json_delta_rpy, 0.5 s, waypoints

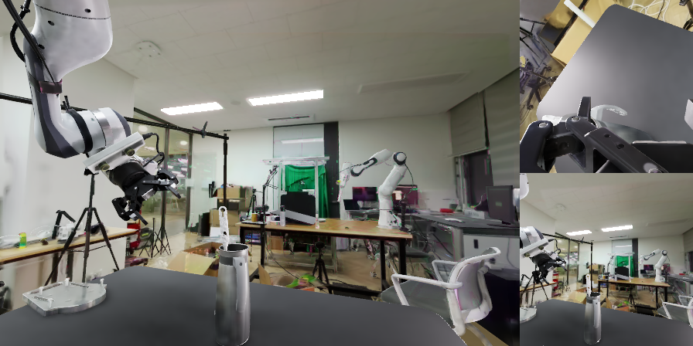R 454 100 340, -2 -84 -54, -63 42 -65, 88. Camera 83 -318 386, 91 41 9, 41 -91 1

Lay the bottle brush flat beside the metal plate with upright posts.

{"arm": {"position": {"x": 48.0, "y": -3.5, "z": -31.5}, "rotation": {"roll": -21.4, "pitch": 24.3, "yaw": 15.7}}}
